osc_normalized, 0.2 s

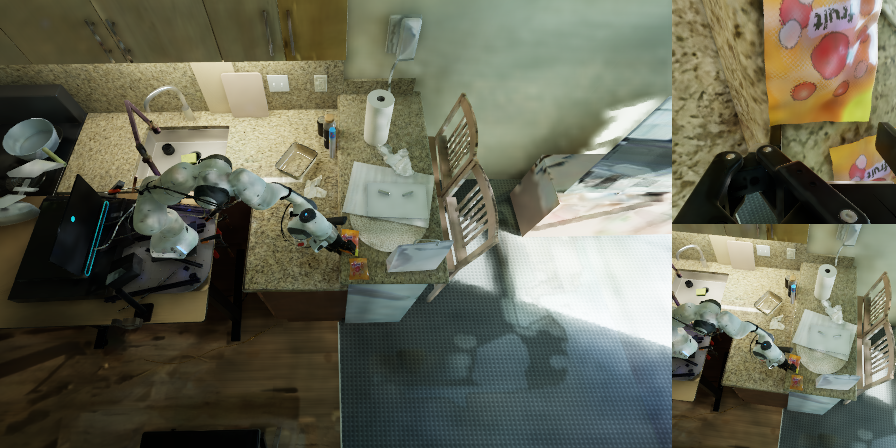R 758 -214 136, 46 -18 -87, 81 -30 49, 72. Camera 601 -813 1644, 8 45 -89, 99 -17 0

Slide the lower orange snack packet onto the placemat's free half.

[0.001, -0.001, -0.002, 0.000, 0.000, 0.000, -0.62]
